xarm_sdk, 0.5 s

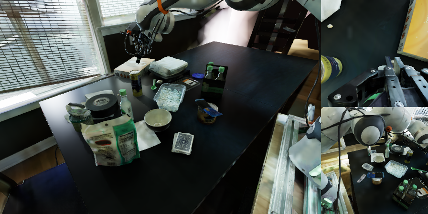R 860 -134 160, 41 15 -90, 52 -85 9, 10. Camera 192 502 480, 51 -63 -59, -79 -61 -4
arm.set_servo_cartesian([859.8, -134.1, 160.0, 174.1, -25.2, 33.9])
arm.set_gripper_position(100)

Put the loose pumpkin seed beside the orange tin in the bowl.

arm.set_servo_cartesian([780.9, -86.7, 173.2, 173.4, -18.7, 47.2])
arm.set_gripper_position(0)
